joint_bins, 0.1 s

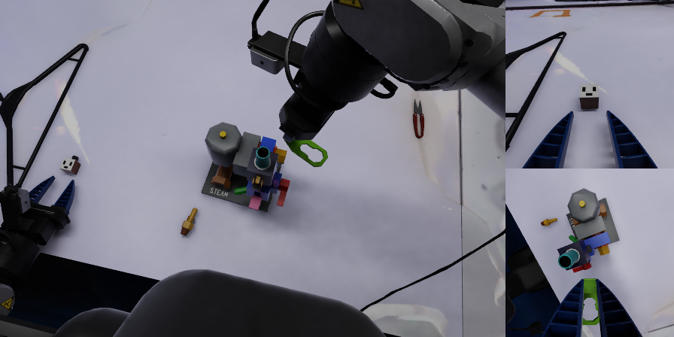R joints -122 -51 82 -78 54 -87 82, 386 -25 293, -2 23 -97, 90 -41 -12, 15. L joints 3 94 -74 -108 -81 65 -72, 284 470 22, 94 1 -34, 2 -100 0, 44. Camera 127 -17 776, 36 8 -93, 22 -98 0

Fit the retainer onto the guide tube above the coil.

120 139 134 137 125 130 133 0 128 128 128 128 128 128 128 110
